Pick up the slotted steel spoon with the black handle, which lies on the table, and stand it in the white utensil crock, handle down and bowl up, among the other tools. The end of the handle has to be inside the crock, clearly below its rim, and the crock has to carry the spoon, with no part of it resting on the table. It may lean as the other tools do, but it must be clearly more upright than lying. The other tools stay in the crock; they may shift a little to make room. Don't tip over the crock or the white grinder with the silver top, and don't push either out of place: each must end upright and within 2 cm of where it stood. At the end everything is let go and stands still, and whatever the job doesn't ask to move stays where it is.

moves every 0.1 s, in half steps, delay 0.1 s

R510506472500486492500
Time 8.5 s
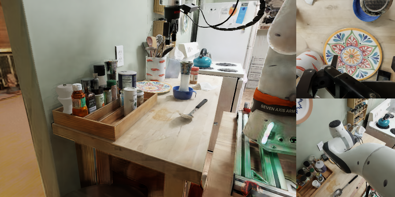C519 R527506478506598518455518413088e600410379

R519510444500474482500
R529514420500462474500
R537512404502456470500
R543512398502452470495
R549512399502452470495
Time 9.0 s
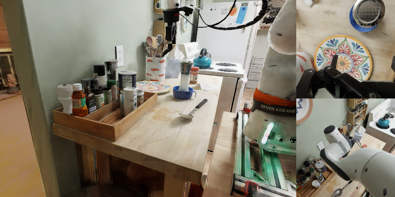C519 R528511468514597518473522406088e602410376

R551516401502452470494
R551520405502452470500
R549524409502452470500
R549528411502452470500
R547532415504452470500
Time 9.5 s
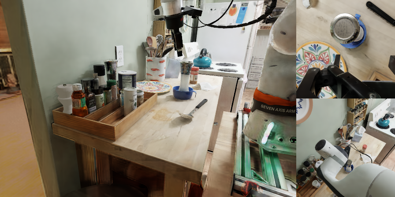C519 R534517451525594524505523403081e609411370

R547536419504452468500
R545540423504452468495
R543544426504452468495
R541548432504452470495
R539550436504452470500
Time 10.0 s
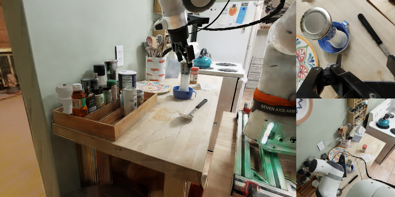C519 R540527435535588533537520409076e612412367

R535556442502452470500
R531560446502450470500
R518542466502464480500
R512544474502466482500
R508544480502468482500
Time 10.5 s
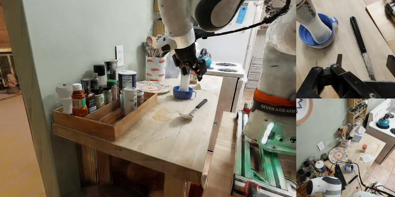C519 R546537423539581544562511423075e612412367

R506546480502470482500
R502536484500476488500
R500532488500480490495
R498526492502482490495
R498524494502482490500
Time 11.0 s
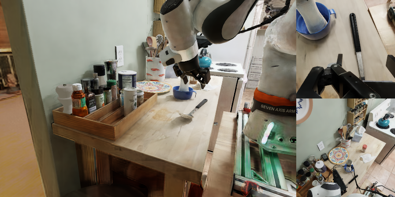C519 R548545419540577549574505433072e607411368

R498524494502484492500
R498522494502486494500
R498520494502488494500
R498520494502488496500
R496520494502488496500
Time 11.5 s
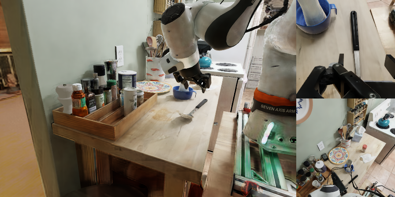C519 R548549418540575552579501439070e602410370

R496514498502492498500
R496508500502494500500
R496504502
R494502502
R496500502
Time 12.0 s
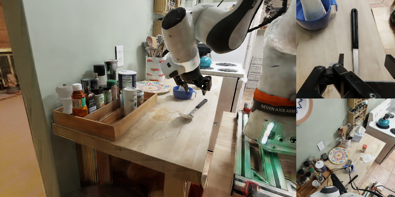C519 R548551417540575553581498442070e600410370

R496500502
Re498500508
hold
hold
hold
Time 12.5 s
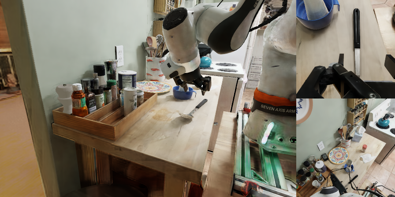C519 R548551417538574555582500443070e600410371

hold
hold
hold
hold
hold
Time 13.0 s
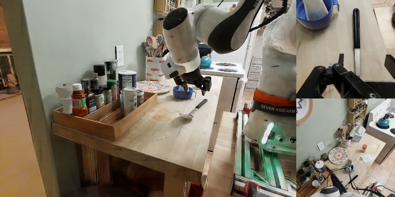C519 R548551417538575555582500443070e600410371

hold
R494528494502500498477
R490556488502502498477
R486576482500502498480
R486584482498502498476
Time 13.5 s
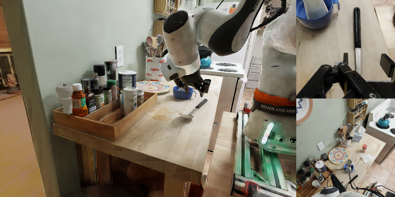C519 R548554417538574556582501443052e596410372

R484580486498502498485
R482568492498502498486
R484552496
R484544498
R486538502
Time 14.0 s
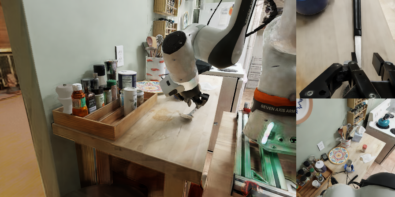C519 R548565414538574556582500443033e581412378

R488534502
R490530502
R490530502
R490528502
R490528502
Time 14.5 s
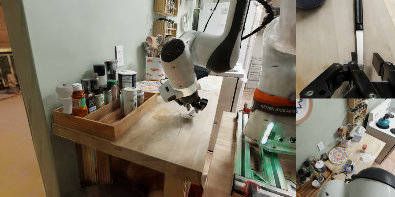C519 R547569414539573556582500443033e574414380

R490524504
R490518504
R490514504
R490510502
R490508502
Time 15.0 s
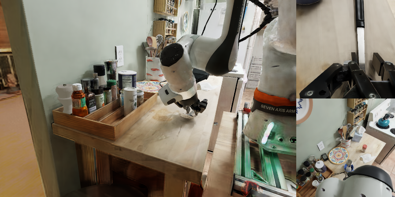C519 R547572414539573556582500443033e571415381

R492508502
R492508502
R494508500
R496508498
R498508496
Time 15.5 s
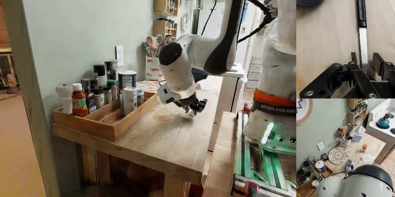C519 R546572415539574555581501442033e571415382

R498508496
R498508496
R498508496
R498508496
R498508496
R498508496
R498508496498500498467
R498508496498500498467
R498508496498500498470
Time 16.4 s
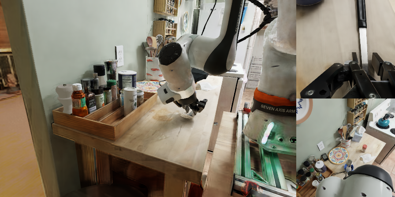C519 R546572415539574555581501442030e571415382

R498508496496500500480
R498508496496500500490
R498506496496500500490
R498476496496500500490
R498446498
R496398504494512510490
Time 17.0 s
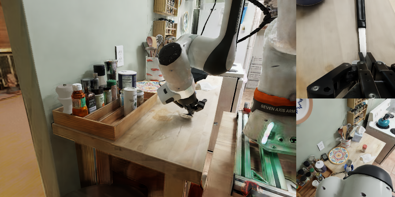C519 R546572415539574555581500442010e573415381

R496354512494522522490
R498320528494530530490
R512352524498522524490
R524354522496522526490
R528360524492526526490
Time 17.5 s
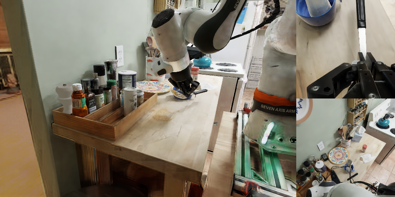C519 R540552420537580547572507431010e594411374

R524352532488532530490
R516352542488532532490
R509358544488530530490
R506376538488526528490
R502394530486524524490
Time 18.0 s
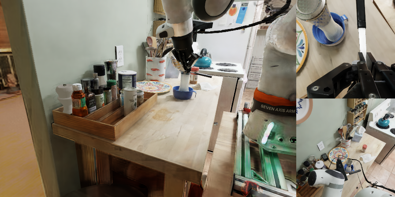C519 R540528431530587539554518418010e618413366

R500408528486522522490
R496414528484520520490
R494418532484520520490
R492418534484520520490
R490420536484520520490
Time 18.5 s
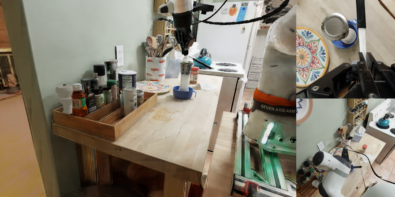C519 R538512443522592532538522410010e623415364

R488424538484520520490
R484428540484518520490
R482432542484518520490
R477434544482518520490
R475436546482518520490
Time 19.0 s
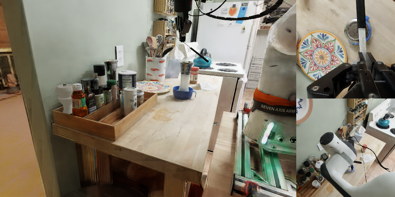C519 R536499455513596527521524405010e622414366

R473438548482518520490
R471440550482518520490
R469442552482516520490
R467444554482516520490
R465444556484516520490
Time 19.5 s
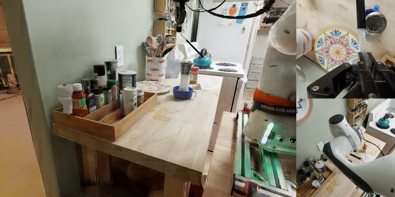C519 R534489470503598522503522402010e616412371

R463446556484516522490
R461448558484514522490
R461448560484514522490
R459450564484514524490
R457452566484514524490
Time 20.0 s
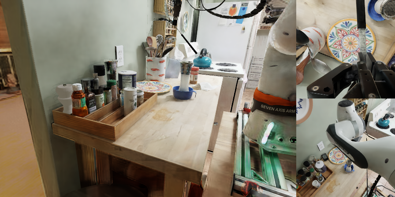C519 R530481485494598518486517402010e608411378

R455454565486514524490
R453454567486514524490
R460464540488506518490
R460466538490506518490
R460470530490504516490
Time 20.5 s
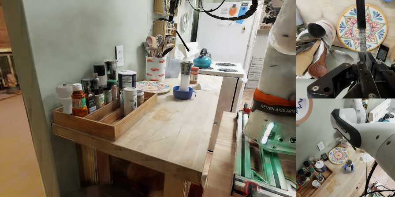C519 R527476501484597516471511405010e599411386

R460468528488504518490
R466472514490500514490
R468474510490498514490
R468476504490498512490
R468474500490496514490
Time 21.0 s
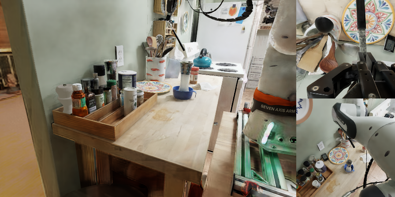C519 R525474510480597516463508407010e593412391

R470474498490496512490
R470476494490496512490
R470476492490494512490
R470476490492494512490
R470476490492494512490
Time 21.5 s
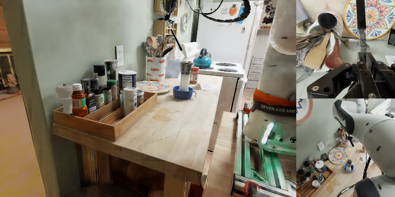C519 R524473514477596516459506409010e589413394

R472476486492494510490
R474478480492492510490
R474478476492490508490
R474478472492490508490
R476478470492490508490
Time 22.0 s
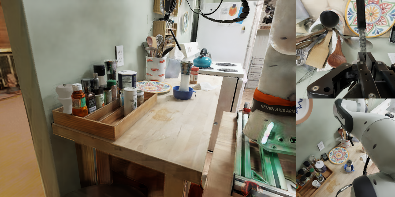C519 R523473516477596516458505409010e588413395

R476478470492490510490
R480480474494492508490
R486486482496494506490
R492494486
R496498490
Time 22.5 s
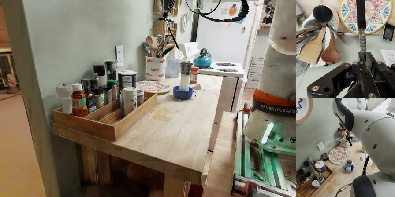C519 R520470514473595512461501408010e588413395

R500500494
R502500496
R502500496
R502500496
R502500496
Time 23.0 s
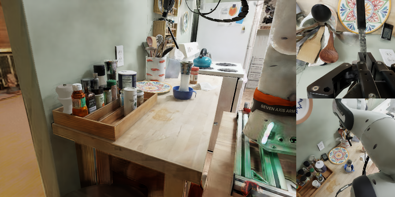C519 R520470513472595512462500407010e588413395

R502502496
R502504496
R502504496
R500504498
hold
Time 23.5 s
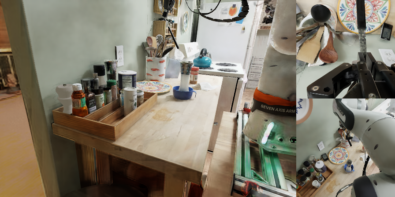C519 R520470513472595511462500407010e588413395

hold
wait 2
R500480524506500508490
R499458546512498516490
R501444570518496524490
R503436586522494528490
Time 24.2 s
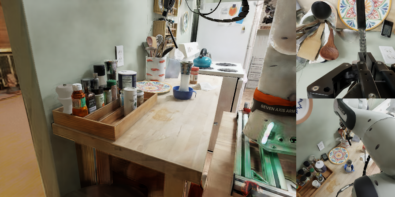C519 R520468515467594513462500407010e588413395

R505440598526494530490
R503450608526494530490
R501470614528494530490
R499488620528494530490
R501512616526496526490
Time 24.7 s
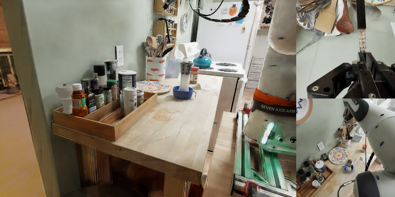C519 R521457528446581523466504406010e589414397

R503530610524496522490
R505546594522498518490
R505554580520498516490
R507562562516498514490
R507568548514498510490
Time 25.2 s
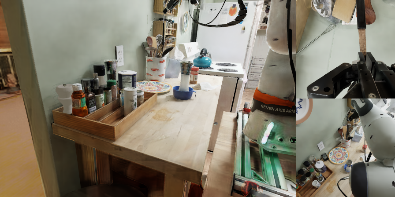C519 R522462542433567531467510406010e585416403

R506568540510500506490
R502564534508500502490
R500562530
R500562528
R500566528
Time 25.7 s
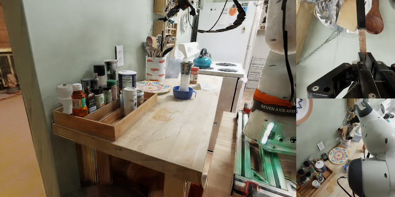C519 R523473546430563533467512406010e582418407

R502568528
R504576530
R504584530
R504596532
R504604534
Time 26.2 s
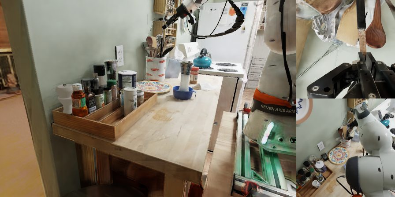C519 R522485547429563533468512406010e579420410

R504608534
R504610534
R506604534
R506594532
R506580530
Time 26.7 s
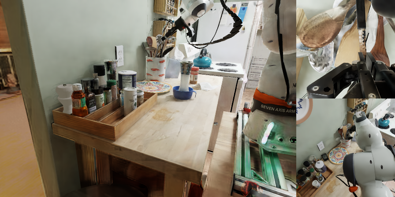C519 R522502550430563533468512406010e576425416

R506554528
R504544526
R504536526
R504536526
R504538526
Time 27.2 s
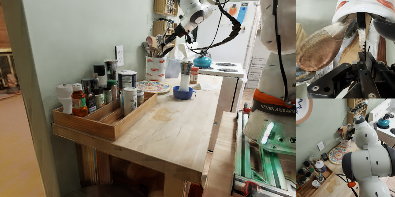C519 R522511551430563533468513406010e574428419

R504538526
R504536526
R502536526
R502536526
R502530526
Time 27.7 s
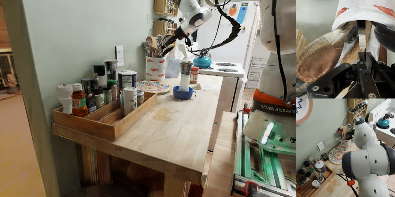C519 R523515551430563533467513406010e573429421

R502524526
R502518526
R502516524
R502514522
R502510518
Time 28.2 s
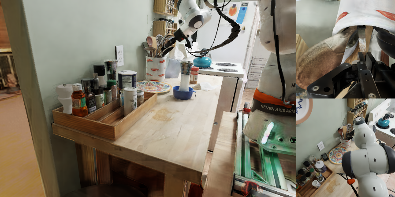C519 R523517552430563533467513406010e573430422

R500504512
R498498506
R498496500
hold
hold
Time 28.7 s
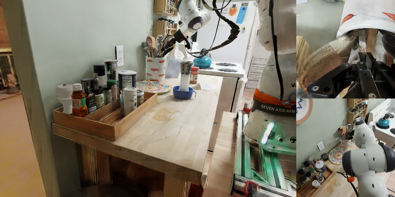C519 R523518555430563534467514407010e572432424

R502498496
R502498496
R500498496
R500498496
R500498496
R500498496
R500498496498500500530
R500498496498500500530
R500498496498500500530
R500498496498500500519
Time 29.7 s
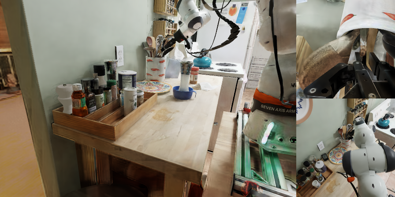C519 R523518555430563534467514407025e572432424

R500498496498500500510
hold
R502500496
R502502496
R502502496
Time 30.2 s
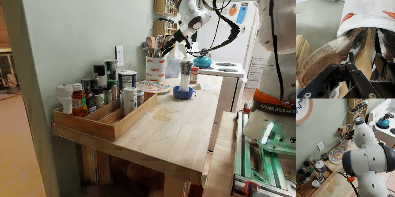C519 R523518555430563534467514407040e572432424

R502502496
R502502496
R502502496
R522492492500498500515
R542484486500498500515
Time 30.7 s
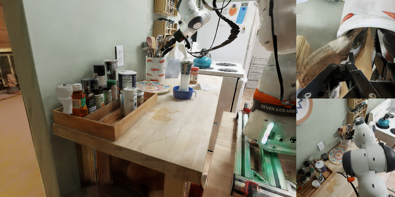C519 R523518555430563534466514407041e573431424

R560472481494500492515
R572464473488500484505
R574454471482500478507
R568448469478500476505
R562446469478500474516
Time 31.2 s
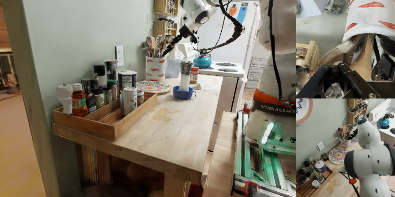C519 R533514554436569532467512407058e575428422

R556444473478500474512
R550442481478500472522
R548440487478500472512
R546436491478502470513
R544434493478502470500
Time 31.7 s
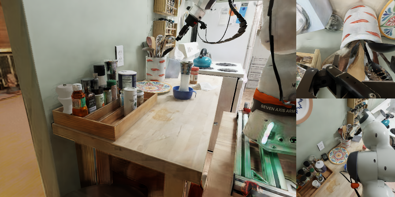C519 R546503548449583522467505406085e579424417

R526452498484500478500
R510472504490500486500
R498492508496498492500
R494504508496498494500
R494508510
